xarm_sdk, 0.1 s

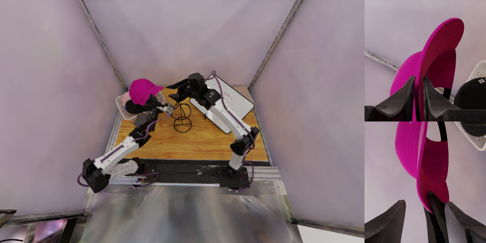R 349 89 400, 59 71 -39, -40 -16 -90, 41. L 326 188 383, 96 -15 22, 12 -49 -86, 6. Camera -175 4 953, 51 3 -86, 2 -100 -2
right.set_servo_cartesian([349.2, 89.4, 400.0, -113.4, 10.9, -44.3])
right.set_gripper_position(413)
left.set_servo_cartesian([326.1, 188.3, 383.2, -75.9, -27.2, -105.4])
left.set_gripper_position(59)

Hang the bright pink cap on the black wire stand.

right.set_servo_cartesian([352.0, 106.5, 406.0, -115.1, 10.5, -45.0])
right.set_gripper_position(398)
left.set_servo_cartesian([319.0, 178.3, 382.1, -76.0, -27.3, -105.3])
left.set_gripper_position(0)
